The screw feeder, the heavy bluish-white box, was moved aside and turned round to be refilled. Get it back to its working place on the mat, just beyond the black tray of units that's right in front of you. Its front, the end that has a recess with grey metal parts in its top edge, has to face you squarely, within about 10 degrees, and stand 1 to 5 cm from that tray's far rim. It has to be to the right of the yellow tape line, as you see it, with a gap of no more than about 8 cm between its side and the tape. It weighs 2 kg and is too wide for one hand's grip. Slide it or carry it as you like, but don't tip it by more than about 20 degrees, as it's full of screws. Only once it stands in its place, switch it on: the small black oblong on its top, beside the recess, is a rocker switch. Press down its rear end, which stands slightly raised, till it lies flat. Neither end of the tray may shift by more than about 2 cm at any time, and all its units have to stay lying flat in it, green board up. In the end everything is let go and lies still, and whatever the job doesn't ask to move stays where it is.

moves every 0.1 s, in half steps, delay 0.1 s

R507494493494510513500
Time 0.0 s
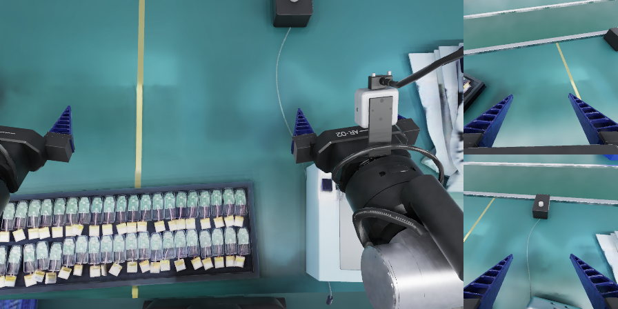C581 R545643290486560579599502516104e556637186 L435642291510557581599503487103e425637183

R514488486489518525500
R523478479485530536500e518494520
R526476471482536544500e526494521
R537474458478544548492
R540474451475552555492
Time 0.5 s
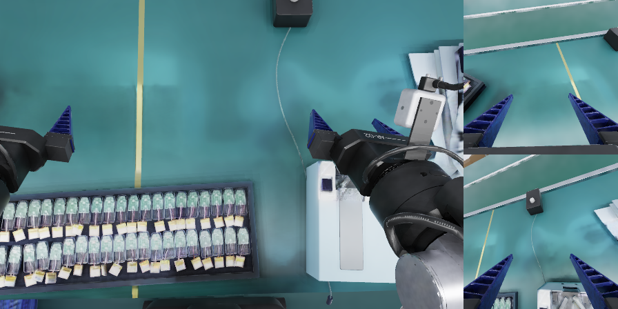C581 R550640284485566573594533489102e559635190 L435642291510557581599503487103e425637183

R535474444474558559492e585480496
R540478438471560557495e646464464
R542488425465562558493e644454447
R543488417462568562495e616452440
R541492412460570560494e589456434
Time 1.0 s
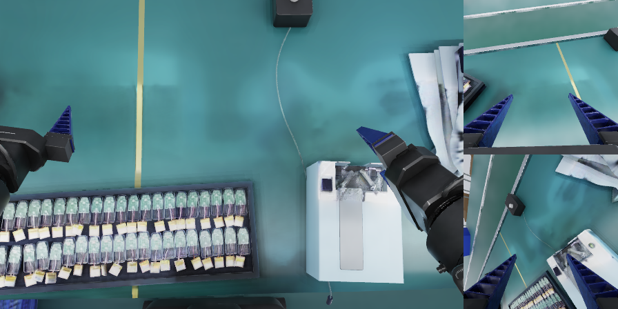C581 R557635269482576563548562439090e577630187 L435642291510557581599503487103e425637183

R537494414461570556500e563462431
R530498419464566550500
R524500420462562548500
R520506422460562545500e527468429
R522510424458566543500e519468426
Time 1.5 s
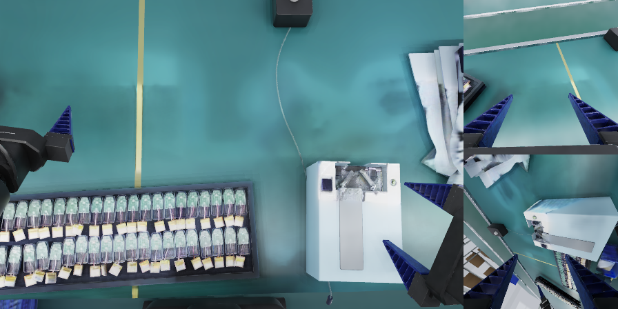C581 R564634245474586544465534413086e590621170 L435642291510557581599503487103e425637183

R513512425457566541500
R509514427455564541500
R500518432453564538500e504470436
R498520433451564536500e504464434
R493522443452558530500
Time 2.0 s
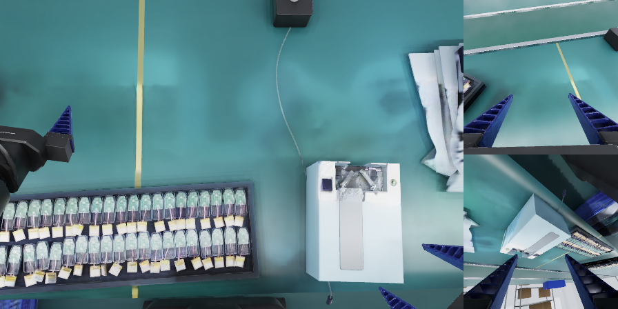C581 R565638228463589528420485442086e592615155 L435642291510557581599503487103e425637183

R490522452454554529500
R485520462461544523500e511462461
R486518468463540520500e517452460
R489516472468530514500
R488514480476524511500
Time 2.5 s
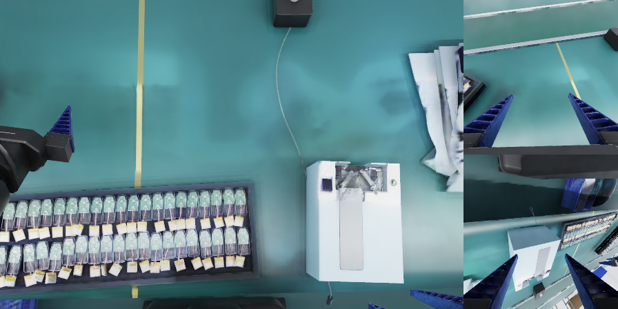C581 R562642218453587513412453492086e594607145 L435642291510557581599503487103e425637183

R493508491487512504500e510474485
R498502498e511476489
hold
hold
hold
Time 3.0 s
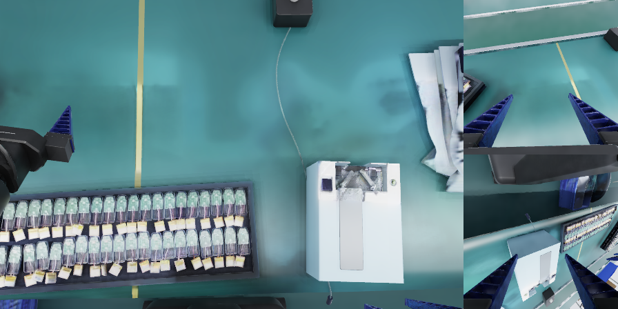C581 R561643217451587510413451503086e595604143 L435642291510557581599503487103e424637183

R496530498502502498500 L502500502499500496500
R494560497507504495500 L502500502495498491500
R489548495504504497500e478490463 L500498504497498494500e462490511
R488546501504504497500e486484470 L503498504495498491500e450488512
R492564503505502491500 L504502502493498489500
R488554502505502495500 L505498505495498491500
